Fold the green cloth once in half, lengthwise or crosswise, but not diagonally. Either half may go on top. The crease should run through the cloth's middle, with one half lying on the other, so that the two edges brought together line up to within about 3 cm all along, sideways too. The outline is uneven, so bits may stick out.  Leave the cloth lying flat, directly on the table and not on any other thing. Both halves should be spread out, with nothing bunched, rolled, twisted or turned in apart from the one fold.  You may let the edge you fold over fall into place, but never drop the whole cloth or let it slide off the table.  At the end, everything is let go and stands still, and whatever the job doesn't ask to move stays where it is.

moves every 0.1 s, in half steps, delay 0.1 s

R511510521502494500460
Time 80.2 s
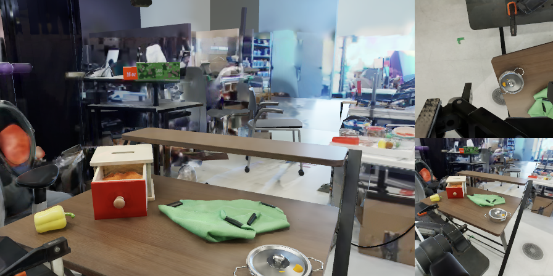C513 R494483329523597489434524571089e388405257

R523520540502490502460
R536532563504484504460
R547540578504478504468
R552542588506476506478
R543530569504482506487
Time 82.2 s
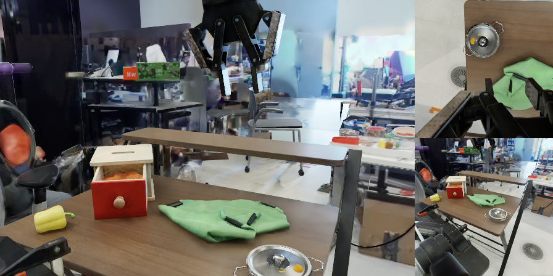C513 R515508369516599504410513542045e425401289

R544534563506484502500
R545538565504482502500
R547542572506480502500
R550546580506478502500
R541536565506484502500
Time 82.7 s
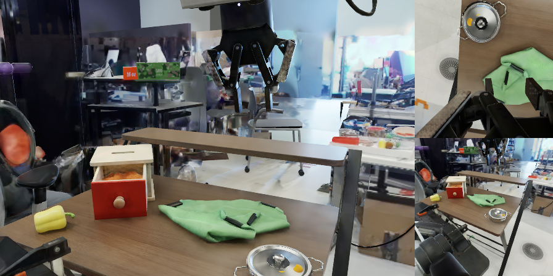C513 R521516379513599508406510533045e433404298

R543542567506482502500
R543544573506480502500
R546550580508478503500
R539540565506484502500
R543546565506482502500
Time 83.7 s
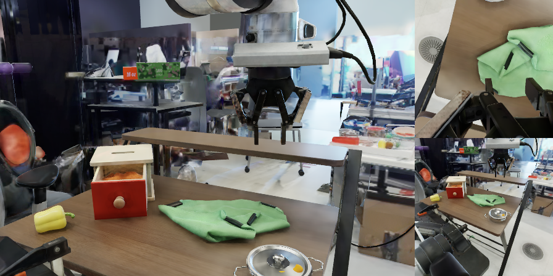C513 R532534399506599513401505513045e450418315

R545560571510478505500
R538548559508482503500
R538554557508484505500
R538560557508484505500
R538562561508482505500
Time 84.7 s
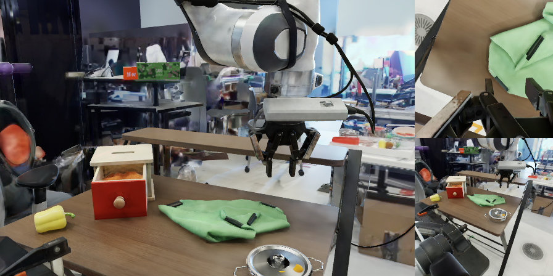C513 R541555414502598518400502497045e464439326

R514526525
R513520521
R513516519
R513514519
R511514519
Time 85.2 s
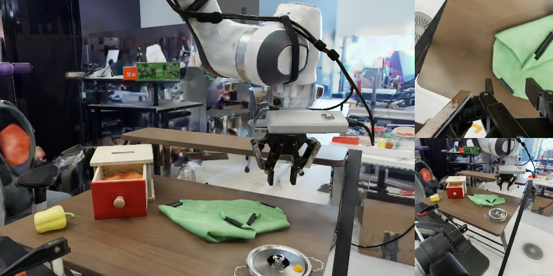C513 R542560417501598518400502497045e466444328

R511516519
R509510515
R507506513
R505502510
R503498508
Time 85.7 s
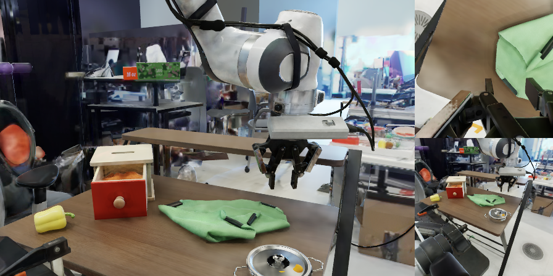C513 R543562418501598519400502497045e467447329

R503498508
R504498506
hold
hold
hold
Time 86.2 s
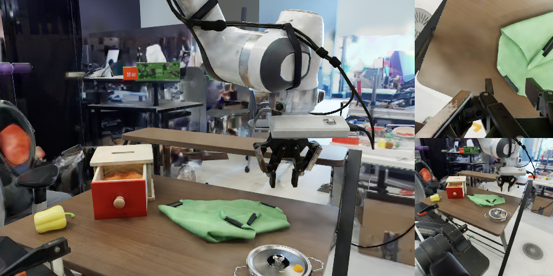C513 R544562419501598519400502496045e467448330

hold
hold
hold
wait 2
R500528494500502500500
R503554490500504500500
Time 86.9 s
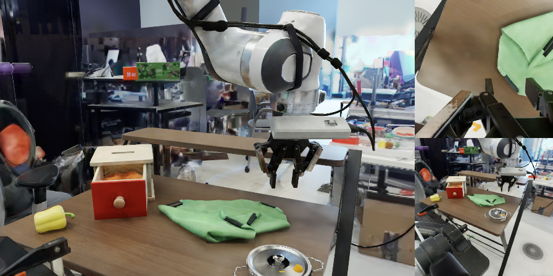C513 R544562419500598519400501496045e468449329

R505558490
R508562499500506498500
R511556509502506496500
R511548515502506496500
R513542517502506496500
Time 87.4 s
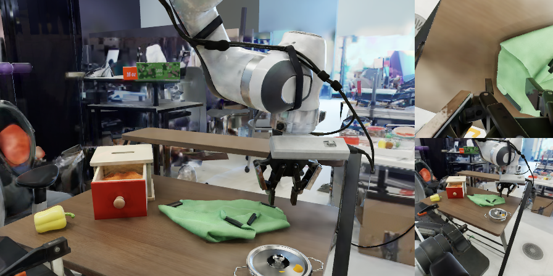C513 R543572417499598518400499497045e469453330

R511534517502506496500
R511528515502506494500
R511524513502506494500
R509522513502506494500
R507518511502506494500
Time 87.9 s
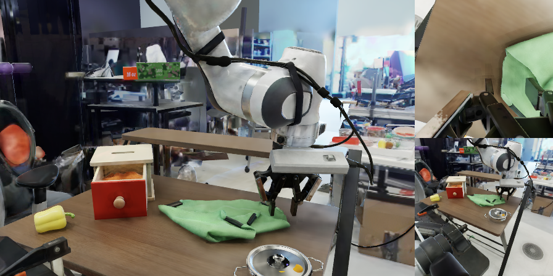C513 R544578418498598518400499497045e470458331

R507518511502506494500
R505520510502506496500
R505520508502504496500
R503518508500504496500
R503516508500504496460
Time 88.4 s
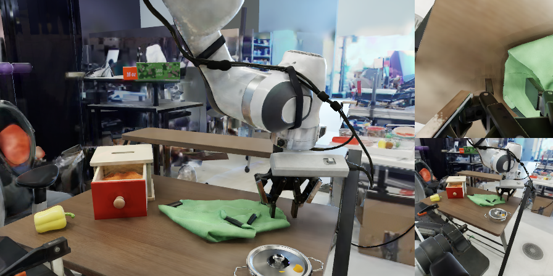C513 R544579418499598519400499498045e471460332

R504516506500504496460
R504518506500504496460
R504520502500504496468
R504520500500504496477
R502522498498504496487
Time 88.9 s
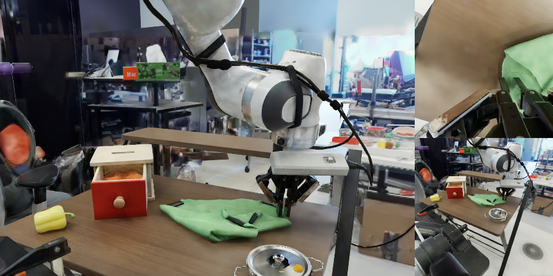C513 R544579419499598519400500498011e471460332

R502518498498504496492
R502518498498504496492
R500518498498504496492
R500518498
R500518498
R500518498
R500518498
R500518498
R500518498
R500518498
R500518498
R500518498
R500518498
R500518498
R500518498
R516488497
R532458496
R536420497
R532386494
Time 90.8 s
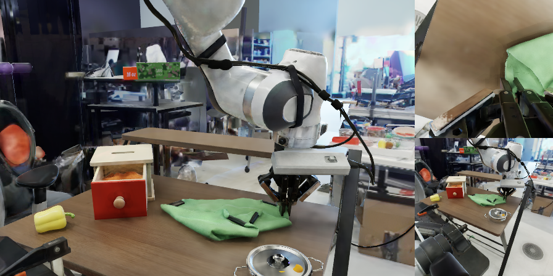C513 R546577420500598520400500498008e471459332

R503366492
R475356490
R433366487494504502492
R397380483494504506492
R377406477493506510492
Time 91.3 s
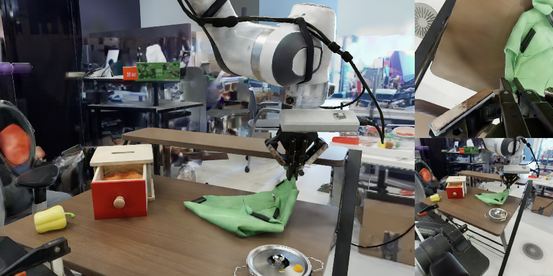C513 R548556423501598522400501499008e468450329

R374426473493506512492
R386442468493508512492
R388456468493508514492
R386464470493510516492
R390468472495510516492
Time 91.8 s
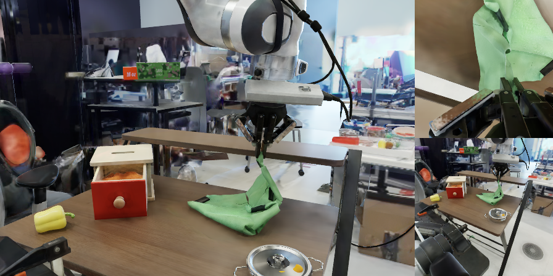C513 R529546424494598521400494500008e462437327

R388480474495510518492
R388490474495510518492
R394496472495510518492
R398508475495510518492
R400518475495512518492
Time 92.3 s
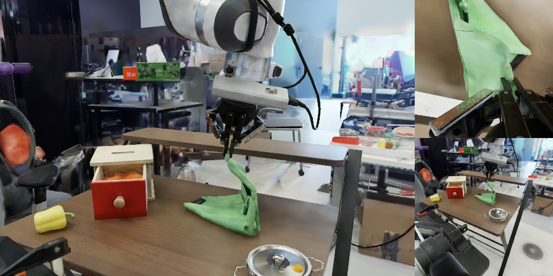C513 R511546424483596521402482503008e458431325

R407522477495512518492
R411532478495510516492
R417540480497510514492
R427544485497510512492
R433554487497510508492
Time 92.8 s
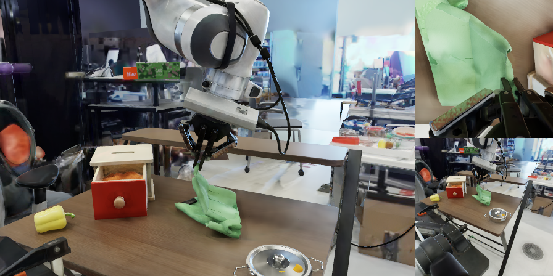C513 R495553423471594520405470507008e457431325

R439560490500510506492
R444562492500510504492
R459546491498508502492
R471540492498506500492
R480534493498506498492
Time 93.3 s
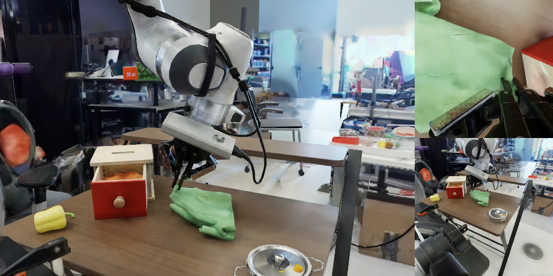C513 R484564423466592520407464509008e458433327

R484530495500506498492
R484528495500506498492
R486524495
R488520493
R488518493
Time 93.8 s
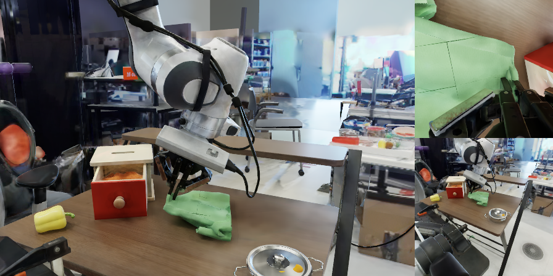C513 R482570423466592521408463511008e459436329

R488518493
R488518493
R490514493
R493510491
R495504492
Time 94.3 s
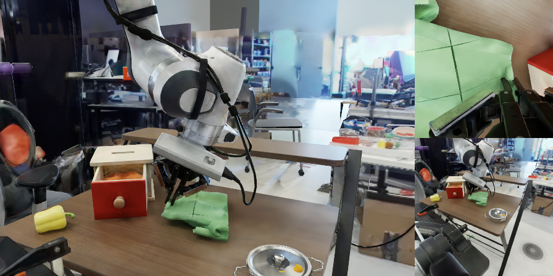C513 R481573423465591521408463511008e460438330

R495500492
R495500492
R495500492
R495498492
R495496492
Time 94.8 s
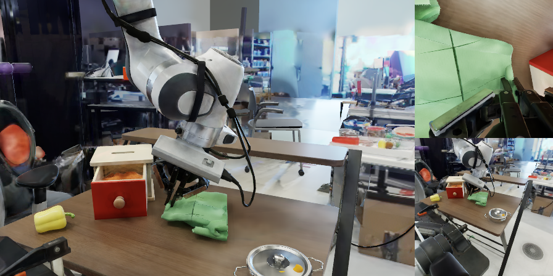C513 R481574423466592522408463512008e460438330

R497494492
R499494492
R501494492
R502494494
R504496496
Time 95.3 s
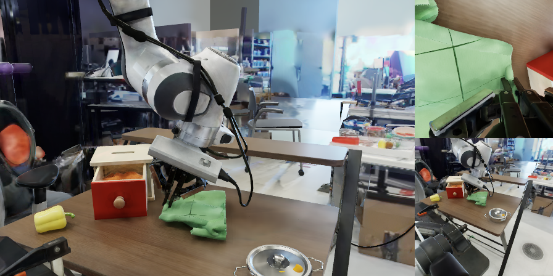C513 R479574423467592521407464512008e459437330

R504498498
R504498500
hold
hold
hold
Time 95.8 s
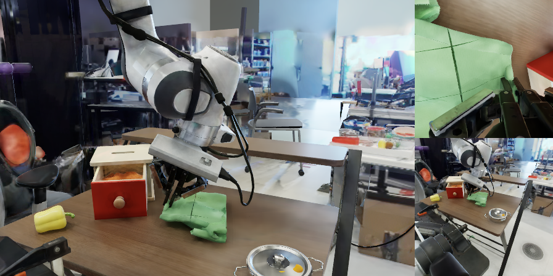C513 R480574422467592521407464512008e459437329

hold
hold
R500500502498500500525
R500500502498500500525
R500500502500500500524
R502500502500500500515
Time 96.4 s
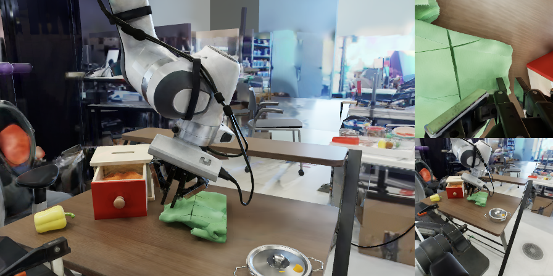C513 R480574422468592521407465512023e459437330

R502500502500500500506
hold
hold
hold
hold
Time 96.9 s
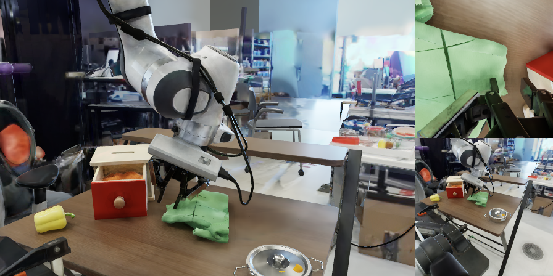C513 R480574422468592521407465512034e458436330

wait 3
R506482500
R512460499
R522424498
R531394492
R539374489
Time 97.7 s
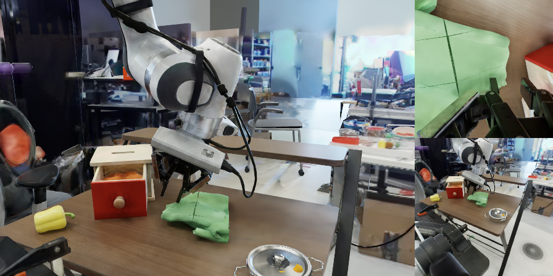C513 R482568424468592522407465512034e458434328

R545368485
R549372481
R551380482
R535422484
R519460487
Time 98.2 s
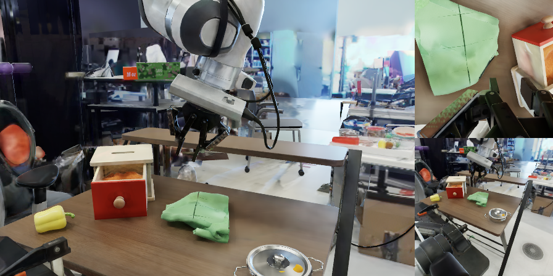C513 R491544423468592522407465512034e454426322

R505492490
R497508492
R498508496
R500506498
R500504500
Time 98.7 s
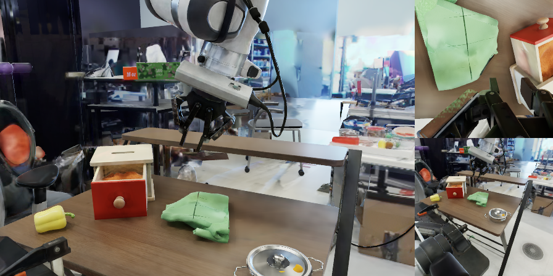C513 R493541422468592521407465512034e454424320

hold
hold
hold
hold
hold
hold
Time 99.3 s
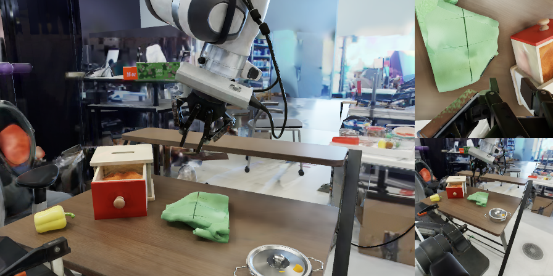C513 R493541422468592521407465512034e454424320

hold
hold
hold
hold
hold
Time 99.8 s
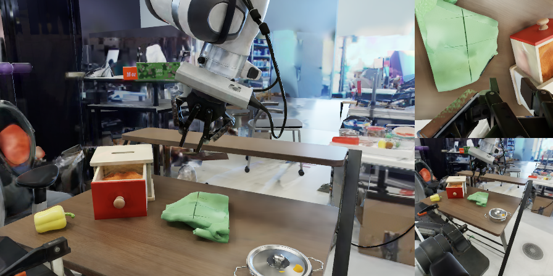C513 R492541422468592521407465512034e454424320

hold
hold
hold
hold
hold
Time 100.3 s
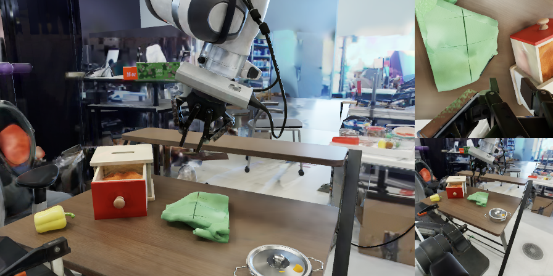C513 R493541422468592521407465512034e454424320

hold
hold
hold
hold
hold
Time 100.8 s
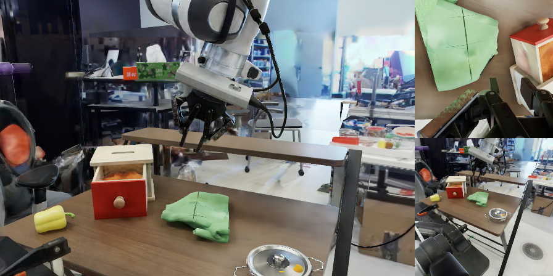C513 R493541422468592521407465512034e454424320

done
